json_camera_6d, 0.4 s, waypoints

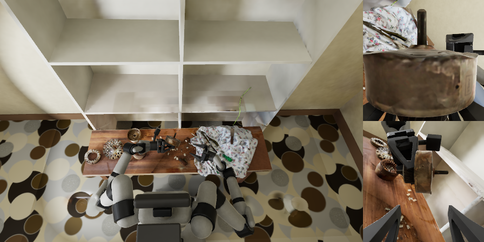R 68 167 1236, -91 -34 23, 33 -94 -6, 54. L -60 149 1272, 97 0 23, 22 15 -96, 51. Camera 1342, 1 -51 -86
{"right": {"position": [0.068, 0.167, 1.236], "rotation": [-0.235, -0.023, -0.972, 0.334, -0.941, -0.059], "gripper": 0.054}, "left": {"position": [-0.060, 0.149, 1.272], "rotation": [0.036, -0.989, -0.142, 0.223, 0.146, -0.964], "gripper": 0.051}}

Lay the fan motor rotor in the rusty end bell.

{"right": {"position": [0.046, 0.158, 1.246], "rotation": [-0.196, -0.006, -0.981, 0.356, -0.932, -0.066], "gripper": 0.055}, "left": {"position": [-0.061, 0.150, 1.273], "rotation": [0.035, -0.989, -0.140, 0.225, 0.145, -0.964], "gripper": 0.010}}
